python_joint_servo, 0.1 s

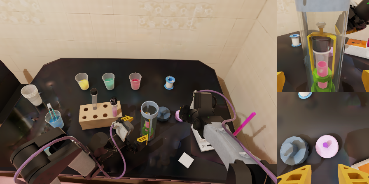R joints 3 84 51 -15 -2 16, 389 -224 118, 67 7 -74, -13 -97 -21, 29. L joints -36 99 16 82 12 0, 291 -7 132, 66 -75 -2, -75 -66 0, 93. Camera -61 -31 788, 64 4 -77, 7 -100 0
right.servo_j([0.049, 1.459, 0.886, -0.256, -0.033, 0.276])
right.gripper.move(0.029)
left.servo_j([-0.634, 1.735, 0.280, 1.435, 0.211, -0.002])
left.gripper.move(0.093)

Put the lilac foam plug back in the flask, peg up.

right.servo_j([0.114, 1.622, 1.039, -0.336, 0.100, 0.284])
right.gripper.move(0.028)
